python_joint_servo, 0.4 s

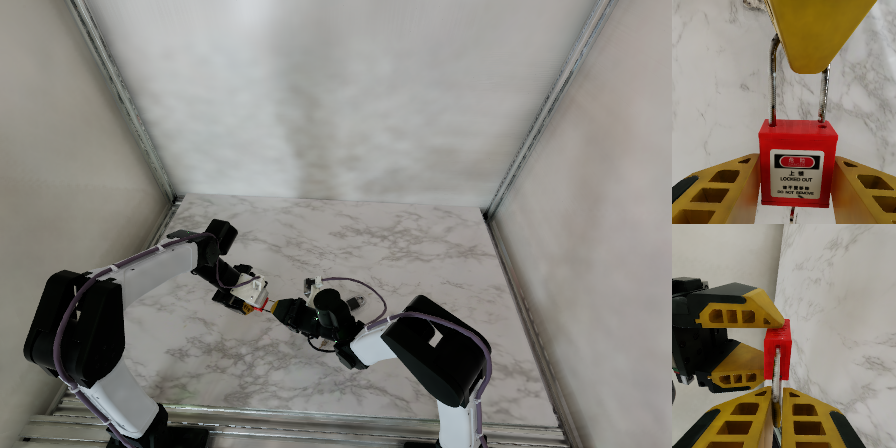R joints 51 112 43 51 -18 70, 278 102 102, 36 89 -28, 13 -35 -93, 3. L joints -11 100 68 -52 27 98, 305 159 92, -1 -48 -88, -93 33 -18, 38. Camera -86 -49 825, 67 2 -74, 5 -100 2
right.servo_j([0.883, 1.947, 0.758, 0.898, -0.319, 1.218])
right.gripper.move(0.003)
left.servo_j([-0.187, 1.739, 1.191, -0.911, 0.475, 1.718])
left.gripper.move(0.038)

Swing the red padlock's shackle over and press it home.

right.servo_j([0.884, 1.973, 0.773, 0.925, -0.314, 1.286])
right.gripper.move(0.000)
left.servo_j([-0.204, 1.738, 1.193, -0.916, 0.497, 1.697])
left.gripper.move(0.000)
